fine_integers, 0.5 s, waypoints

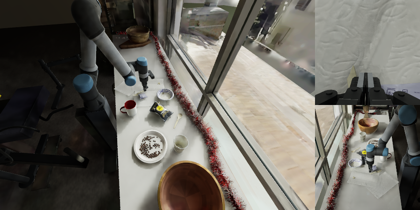R 407 117 34, 0 0 -100, 21 -98 0, 1. Camera 319 -729 836, 15 62 -77, 97 -23 0
40694,11678,3387,-31230,-3292,22,129

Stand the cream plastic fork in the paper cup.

38545,12540,4986,-31103,-5736,3281,2612
